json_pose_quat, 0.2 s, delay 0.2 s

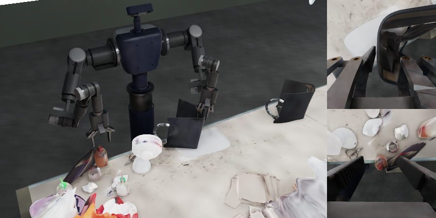R 458 -421 205, -2 -1 -100, -3 -100 1, 74. L 493 179 190, -3 -14 -99, -54 -83 13, 26. Camera 1723 -726 1282, -73 38 -56, 46 89 0
{"right": {"position": [0.458, -0.421, 0.205], "rotation": [0.006, 1.000, -0.015, -0.011], "gripper": 0.074}, "left": {"position": [0.493, 0.179, 0.190], "rotation": [0.071, 0.957, -0.283, 0.004], "gripper": 0.026}}

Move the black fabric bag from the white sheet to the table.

{"left": {"position": [0.493, 0.180, 0.186], "rotation": [0.071, 0.958, -0.278, 0.002], "gripper": 0.000}}
